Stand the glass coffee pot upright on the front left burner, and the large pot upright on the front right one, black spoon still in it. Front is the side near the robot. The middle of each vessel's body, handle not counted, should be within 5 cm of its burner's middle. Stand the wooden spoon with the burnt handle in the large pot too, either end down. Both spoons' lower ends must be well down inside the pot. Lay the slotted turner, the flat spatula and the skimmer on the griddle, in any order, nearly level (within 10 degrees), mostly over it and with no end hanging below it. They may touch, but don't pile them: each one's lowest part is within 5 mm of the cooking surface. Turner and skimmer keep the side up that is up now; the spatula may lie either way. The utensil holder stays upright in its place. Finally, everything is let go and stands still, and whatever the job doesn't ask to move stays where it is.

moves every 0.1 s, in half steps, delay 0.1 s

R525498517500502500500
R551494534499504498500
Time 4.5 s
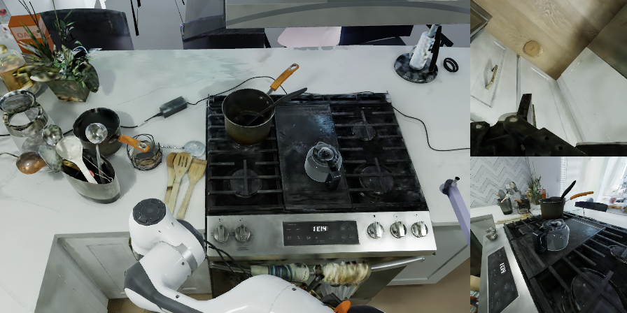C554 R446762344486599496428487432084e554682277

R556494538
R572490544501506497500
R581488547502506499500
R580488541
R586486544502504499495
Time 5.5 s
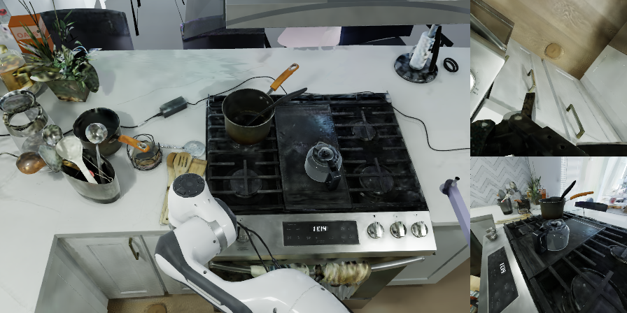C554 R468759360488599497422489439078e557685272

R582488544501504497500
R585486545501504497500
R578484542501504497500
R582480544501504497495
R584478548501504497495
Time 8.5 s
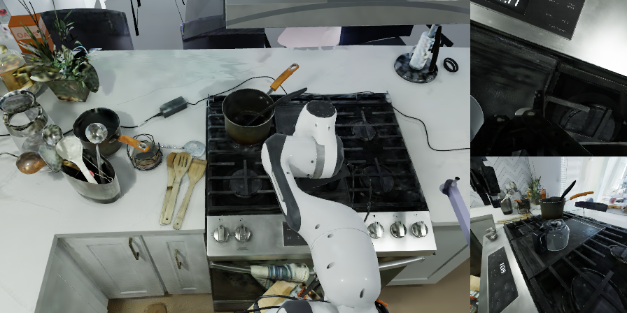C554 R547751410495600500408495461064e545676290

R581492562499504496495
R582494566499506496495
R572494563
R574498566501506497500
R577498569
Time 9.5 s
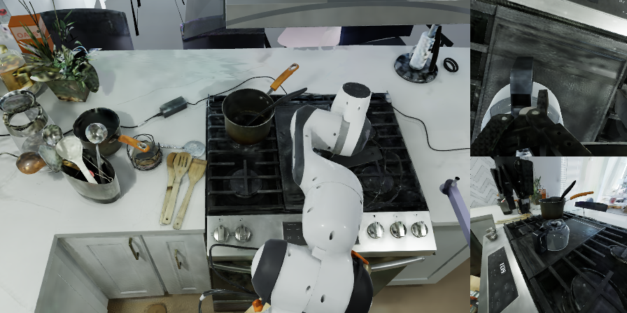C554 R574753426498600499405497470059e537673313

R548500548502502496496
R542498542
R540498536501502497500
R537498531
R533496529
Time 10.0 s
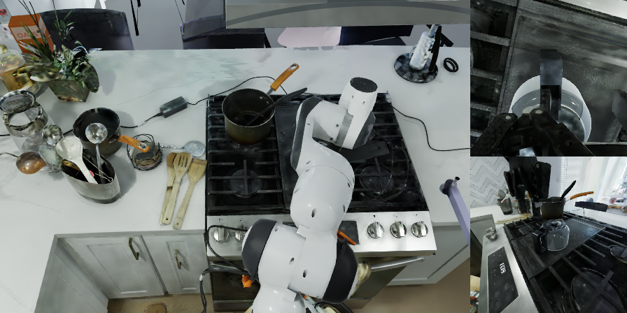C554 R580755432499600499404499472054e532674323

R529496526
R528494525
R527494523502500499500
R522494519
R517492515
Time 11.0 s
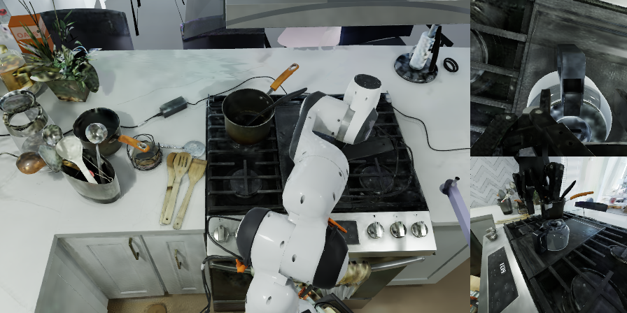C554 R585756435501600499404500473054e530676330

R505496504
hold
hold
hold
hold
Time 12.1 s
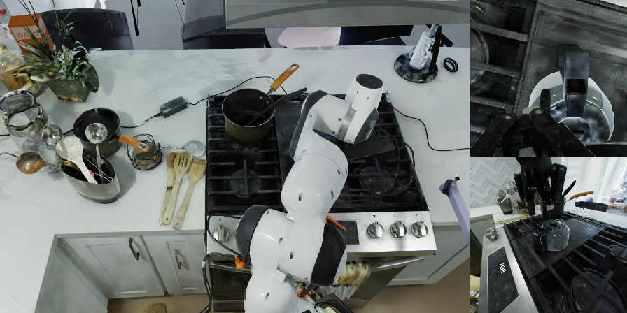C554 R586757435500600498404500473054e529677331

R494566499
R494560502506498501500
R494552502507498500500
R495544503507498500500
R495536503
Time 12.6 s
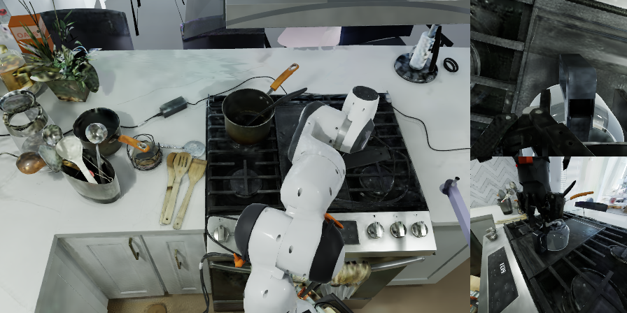C554 R586767434500600497404499472054e529677333

R493532504
R495530503
R495530503
R495532503
R494528506
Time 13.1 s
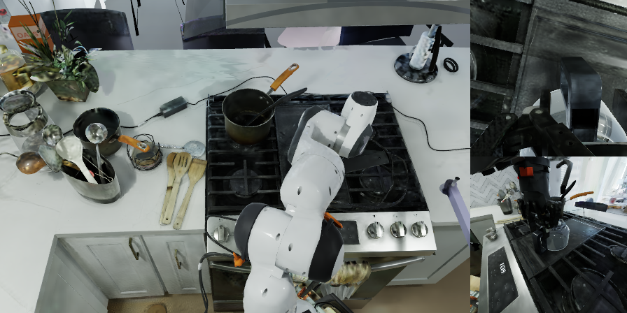C554 R586771434500600498404499472054e528677333

R494522506
R494516506
R494512506
R494512506
R494510502
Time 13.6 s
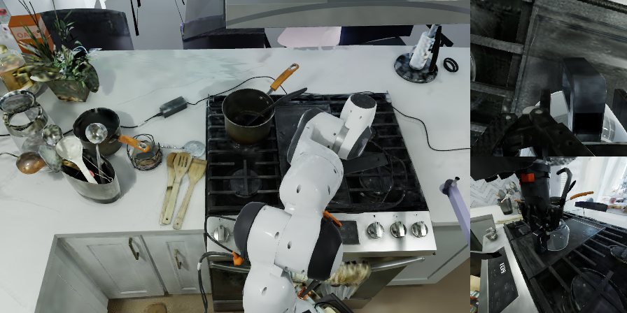C554 R586773434500600499404500472054e528677334

R493506500
R494500499
R496496498
R496494498
R498494497
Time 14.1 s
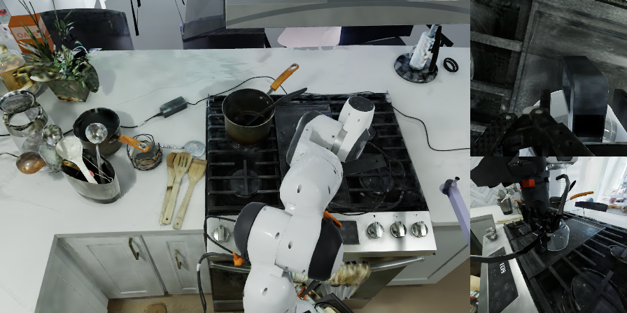C554 R585775435500600500404500472054e528677333

R498496497
hold
hold
hold
hold
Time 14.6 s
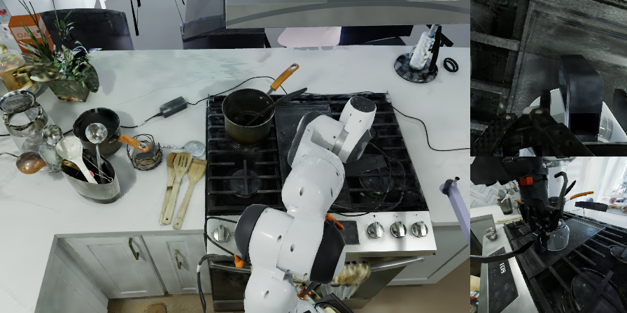C554 R585774435499600501404499472054e529677332

hold
hold
hold
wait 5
R501502502499502498460
R501502502499502498460
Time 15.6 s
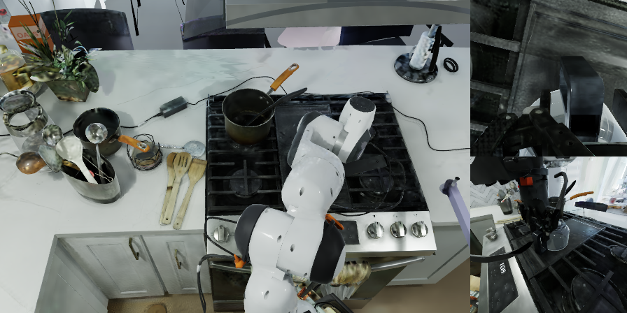C554 R585774434500600501404500471053e529677332

R501502502499502498460
R501500502499502498460
R499500503499502498468
R499500503500502500473
R499500503500502500473
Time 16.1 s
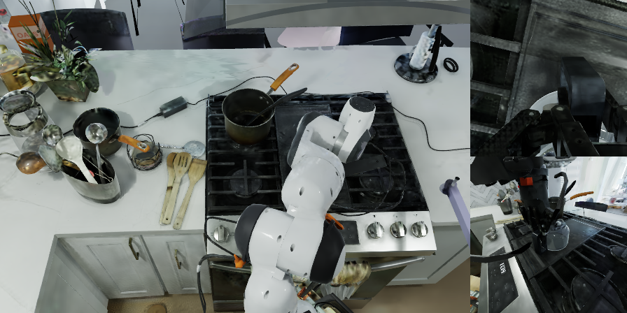C554 R585774434500600500404500471027e529677332

R499500503500502500473
hold
hold
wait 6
R482472498
R460444493
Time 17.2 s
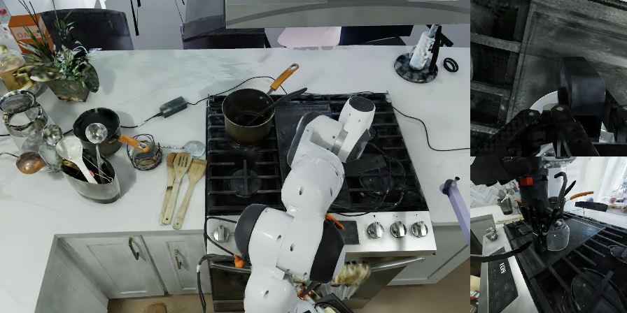C554 R585774435500600500404500472027e529677332

R432438487
R410436480
R411442477502498506490
R407458468503498508490
R404472463503498508490
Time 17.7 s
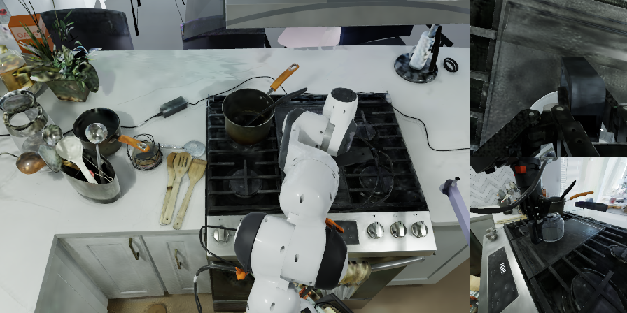C554 R574768435503600498404503473027e529675327

R411480463503498508490
R404484463503498508490
R401484462504498507490
R409482464504498507490
R405482464504496507490
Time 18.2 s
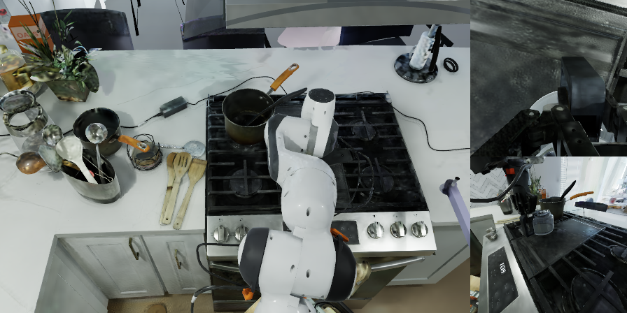C554 R558767433503600498404502473027e531674320

R405482464504496507490
R413482466506498506490
R410482465505498504490
R409482467505498504490
R415482469505498504490
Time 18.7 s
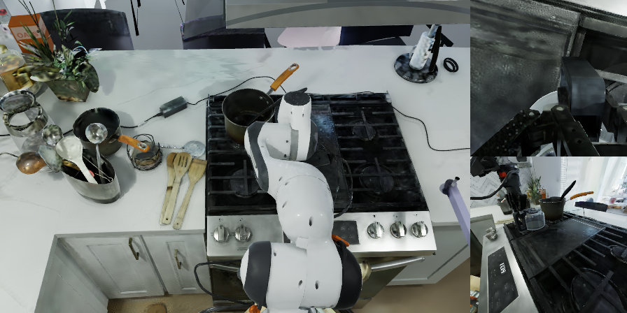C554 R541767430502600498404501473027e533673314

R413484469505498504490
R415486469505498504490
R419488472505498504490
R446486476505498504490
R457496478505498504490
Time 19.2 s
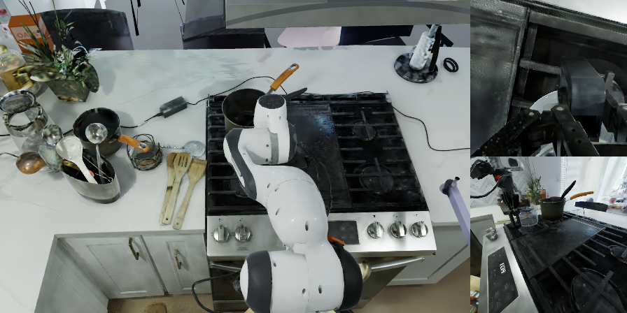C554 R525767427502600497404501473027e532673312

R468502480506498506490
R469508482506498506490
R470508484506498506490
R470504484506498506490
R474500486506498506490
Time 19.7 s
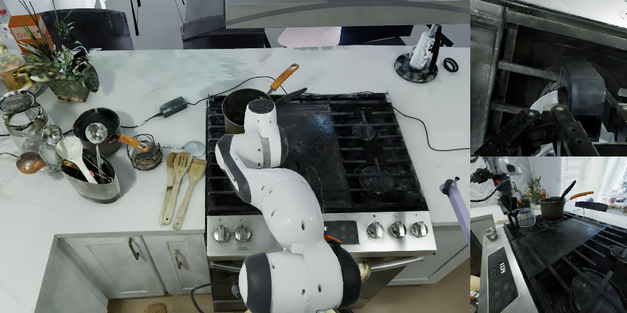C554 R520771426502600497404501473027e532672312

R481500489506498506490
R486500490506498506490
R489504490505498504490
R491506489503498505490
R490504488503498505490
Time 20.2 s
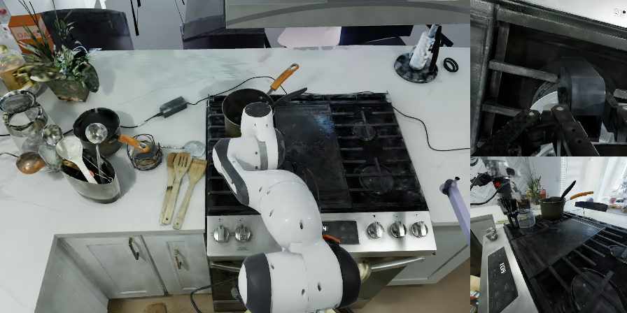C554 R518772425502600498404502473027e532672312

R490502488503498505490
R491502489503498505490
R492502488503498505490
R492500488
R492500488
R492498488
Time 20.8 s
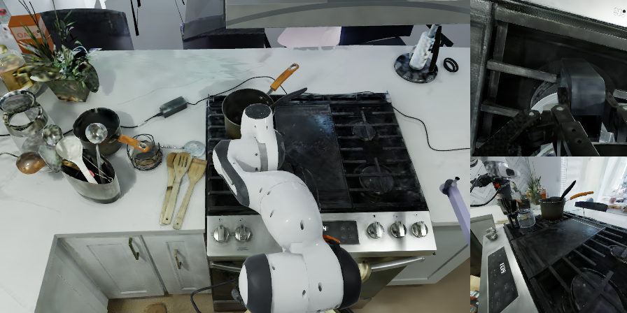C554 R517773425501600499404501473027e532672311

R493498490
R496498493
R498496497
hold
R499496503
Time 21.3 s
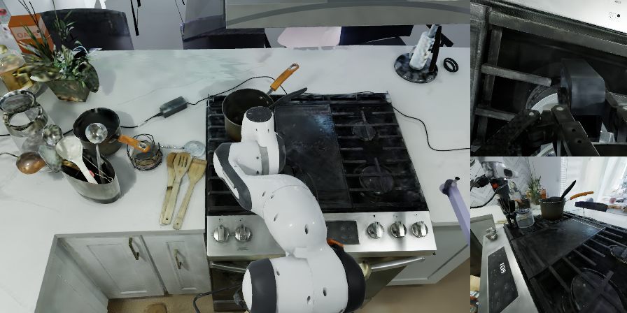C554 R517773423500600500404500472027e533672309

R501496504
R501496504
R501496504
R502496503
R502496503
R502496503
R502496503
R502496503
R502496503
R502496503
R502498503
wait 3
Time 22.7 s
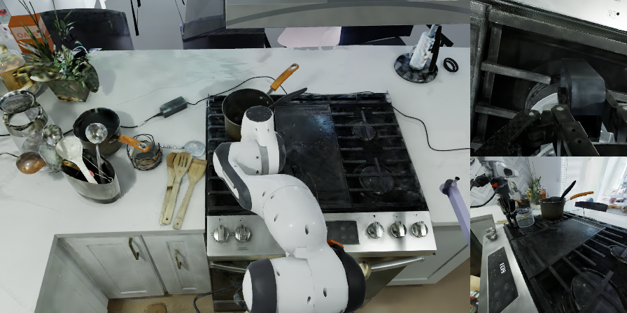C554 R516773424500600501404500472027e534672309

hold
R502502499499500498528
R502502499499500498528
R502502499499500498528
R502504496497500499520
R501508494497500499511
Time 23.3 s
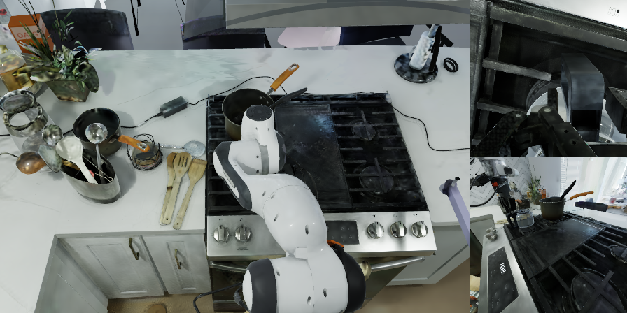C554 R516772425500600501404500472048e534672309

R501508494
R501508497
R501506497
R502504499
hold
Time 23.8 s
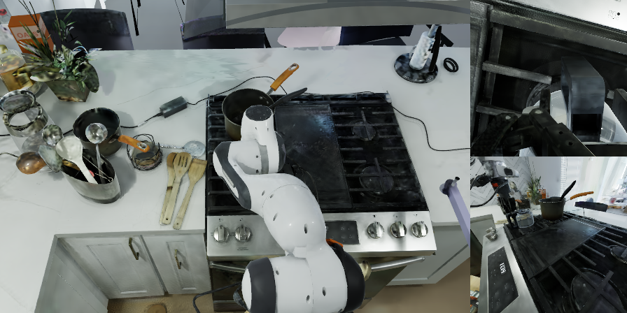C554 R517773424500600500404500472055e533672310

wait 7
R499468498
R499436498
R496400505
R493378512
R485380536503492498500
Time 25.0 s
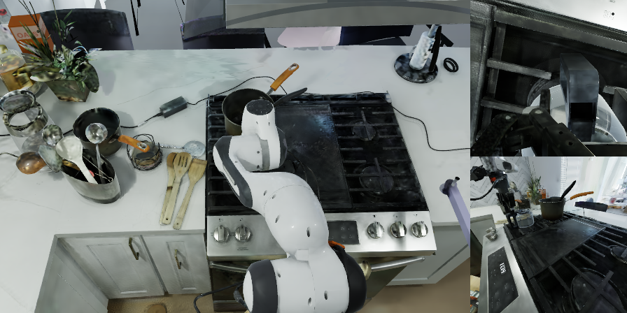C554 R517765424500600499404499472055e534672309

R478394558502486496500
R469428577503480493500
R463458593501478490500
R466484587500480488500
R468496593500480488494
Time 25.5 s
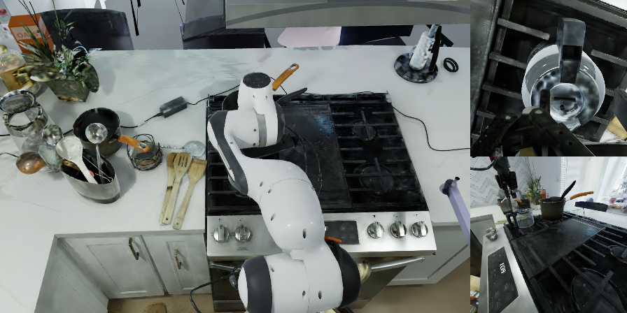C554 R513749434500600503407501464055e531673313

R468498597500480488494
R473496587501482490495
R472494592501482490500
R472492595501480490500
R476492587502482492500
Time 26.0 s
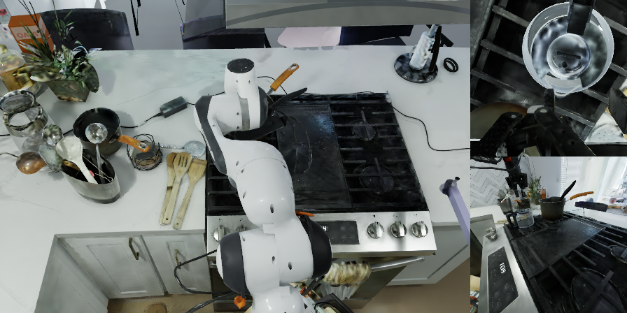C554 R507749448503600504412505452048e520675326

R476492595501482490500
R476494599501480490500
R480492590502482492500
R478494594502482492495
R477494589502484492495
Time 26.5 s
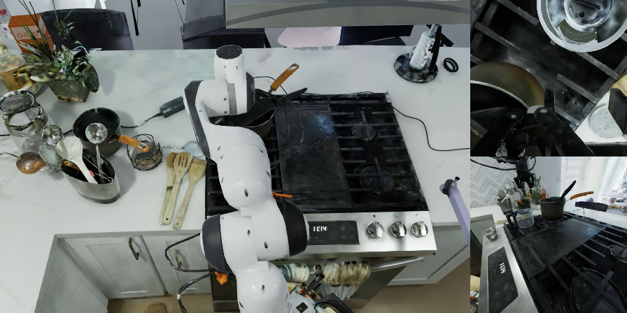C554 R501749462505600506419508442048e512680338

R477494582502484492500
R481494570502488492500
R483494561502490492500
R485492553501490494500
R486492545502492496500
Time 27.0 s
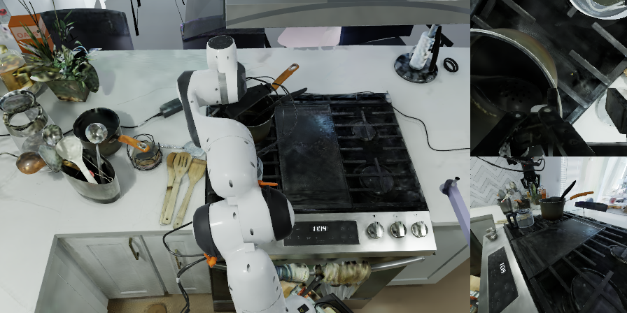C554 R498749473508599508424511436043e507687348

R489492541502492496500
R490492535502494496500
R490492533502494496500
R489492531501496497500
R489492531501496497500
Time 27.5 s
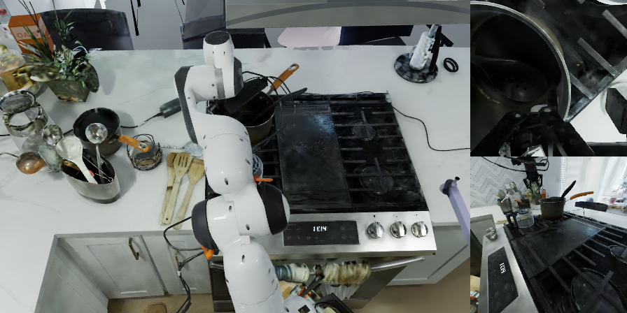C554 R497749478509599509427512432043e505691353

R490494525
R493494522
R494494516
R495494511
R495494511
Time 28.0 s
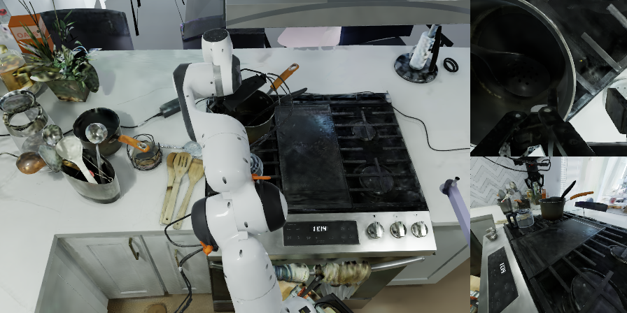C554 R496749480509599509428513431043e504694356

R496494508
R496494508
R499498506
hold
hold
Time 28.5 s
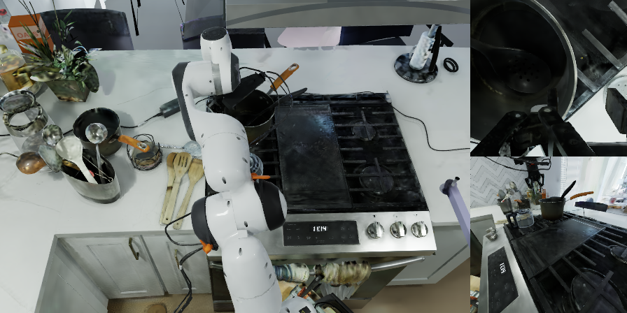C554 R495748482510599509429513431043e504695357

hold
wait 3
R502528499
R504552499
R506560498
R507566503
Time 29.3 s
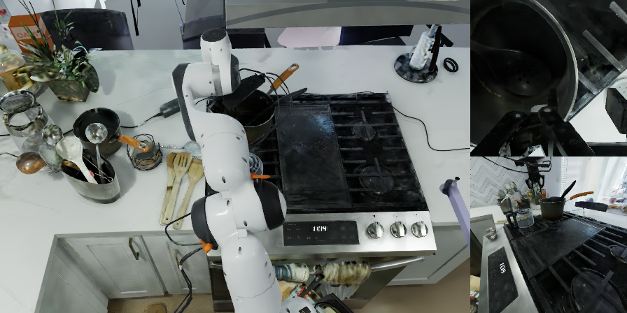C554 R495751482510599508429513431043e504695358

R507560503
R506552501
R506544501
R503538501
R503530501
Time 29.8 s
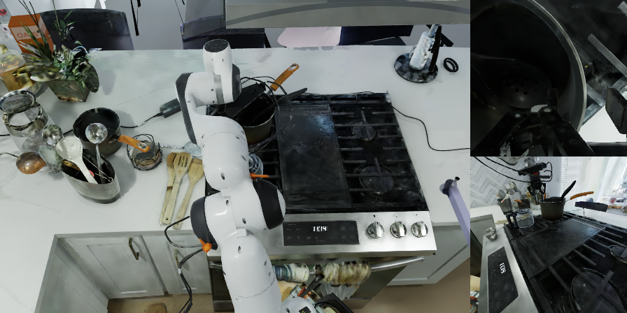C554 R497760482510599507428512431043e504696358

R502526499
R502524499
R503526501
R503526501
R500522500
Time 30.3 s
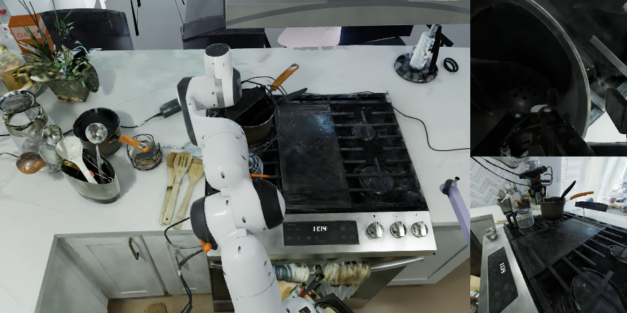C554 R497764483510599507428512432043e504696358

R500516500
R500510500
R500508500
R500508500
R500508500
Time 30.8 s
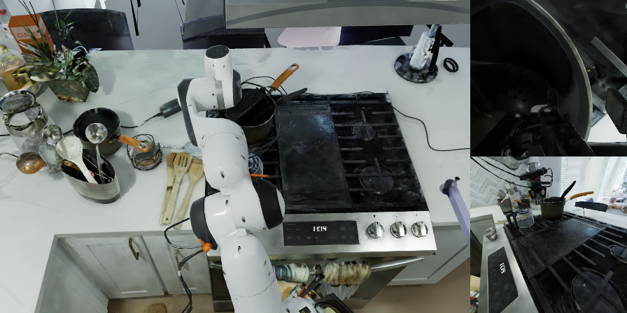C554 R497766483510599508428513432043e503696358

R501506497
R500502493
R499498491
R499494491
R500492493
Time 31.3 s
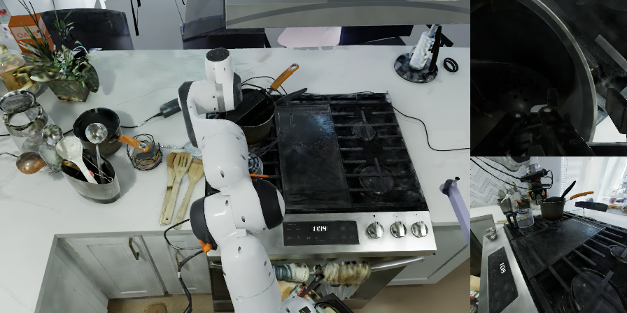C554 R497767483510599509428513432043e503696358

R502494496
R504498499
R506502501
R504502502
R504502502
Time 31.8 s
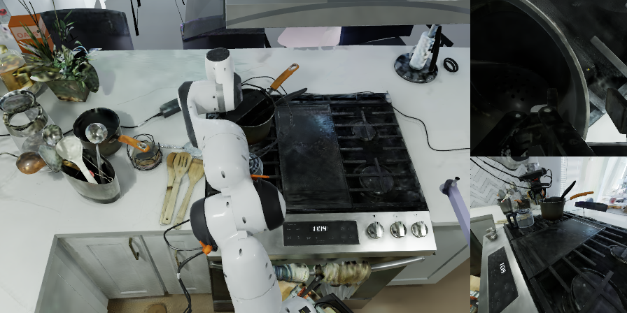C554 R497766482509599509428513431043e504694357

hold
hold
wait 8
R499502503500500500460
R499502503500500500460
R499502503500500500460
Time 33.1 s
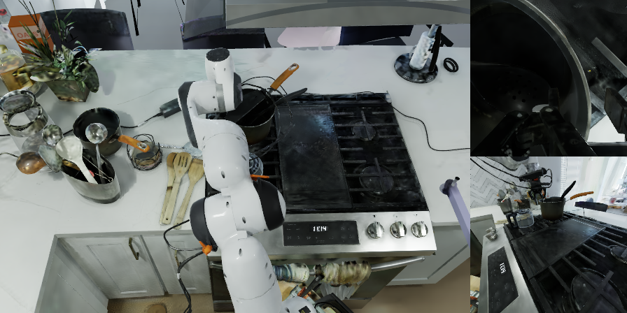C554 R497766482510599509429513431036e504695357

R499500503500500500469
R499500503500500500479
R499498503500500500489
R498498501500500500494
R498498501500500500494
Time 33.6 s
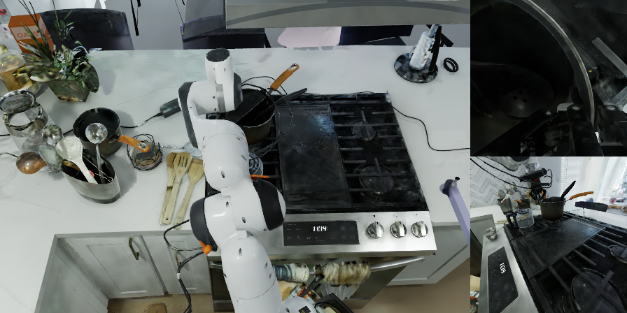C554 R497767483510599509429514431006e504695357

R498498501500500500494
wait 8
R517472493
R536444486
R563438476500504500494
R586432467502506499494
R587432469503506501494
R595436462506508501494
R597444455506508501494
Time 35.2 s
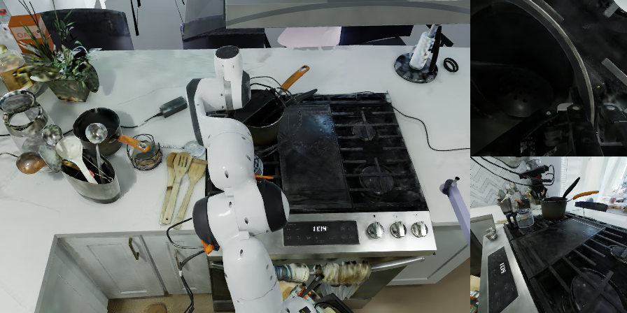C554 R507764480511599506426513434006e506693356

R587452455506506501494
R591456452507506500494
R592458454508506502494
R584458460510506501494
R588458459510506501494
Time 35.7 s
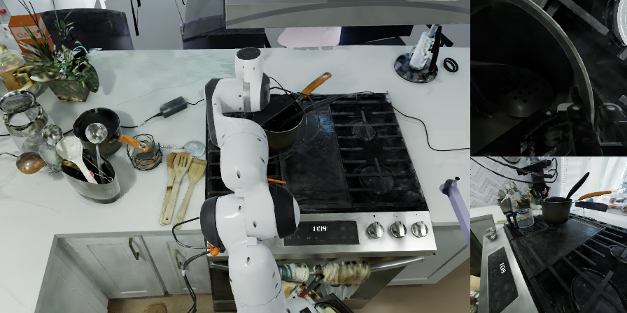C554 R522763474511599504422511439006e511688351

R592458459512506500494
R583460462512504500494
R587460462513504501494
R589460461511504502494
R581460463510504501494
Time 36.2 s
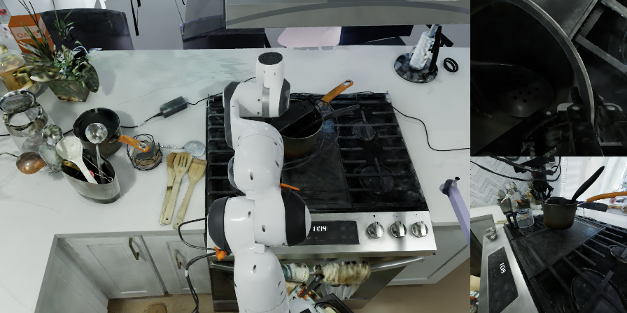C554 R537762468512599503418511443006e515685347

R585460461512506500494
R587462462512506500494
R578462466512504500494
R584462464512504500494
R587462465512504500494
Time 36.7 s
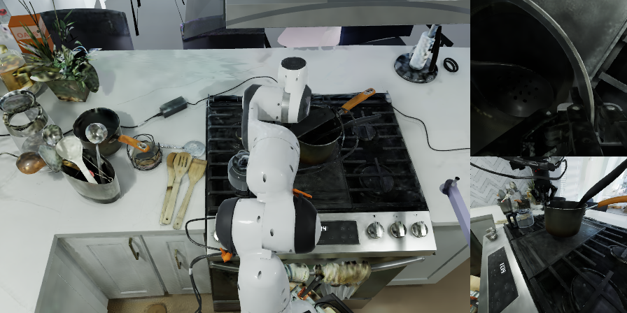C554 R552762462511599502415511449006e520682344

R579462467513504498494
R582462465513504498494
R586462463511506498494
R578462466511504498494
R583462467511504498494
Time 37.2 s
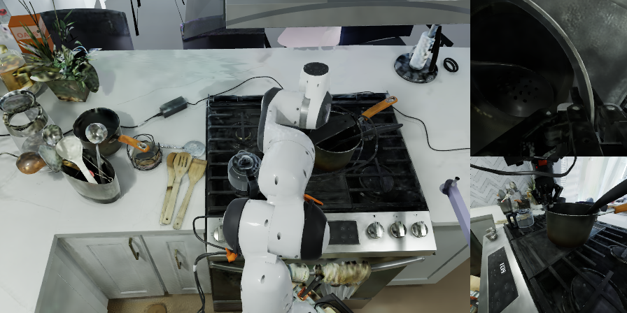C554 R567762456512599501412511454006e523681341

R585462466511504498494
R578462470513504498494
R582464468513504498494
R586464467513506498494
R577464471512504500494
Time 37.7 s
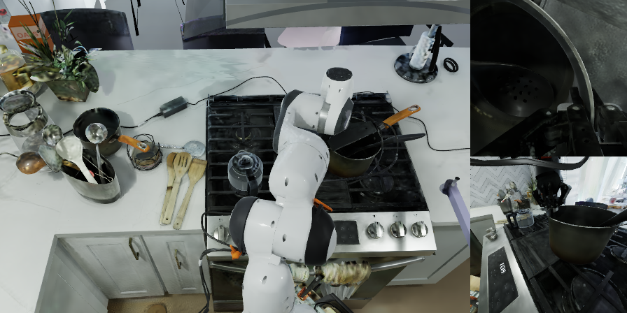C554 R582762450512599500409511459006e527680340

R581464471512504500494
R583464470512506500494
R575466475513504498494
R577470476513506498494
R577476478512506500494
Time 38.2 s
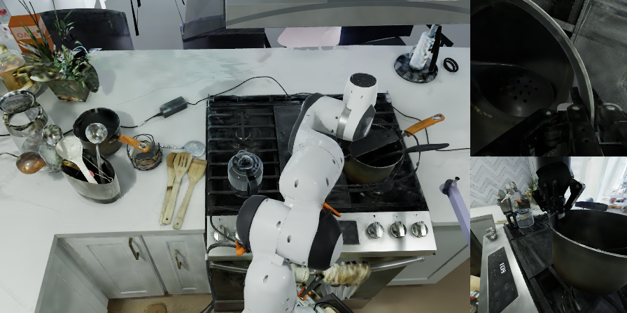C554 R597761443513599499407512464006e530680339

R574478482512504500494
R555478493512502500494
R545488499512500497494
R536494507512500497494
R530500509512498497494
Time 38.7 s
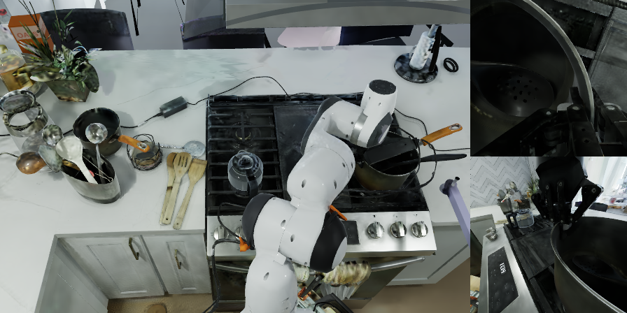C554 R607763438512599499406511468006e532680340

R529500507512498497494
R529498505512498497494
R528490506513498498494
R520490506512498500494
R517496503512498500494
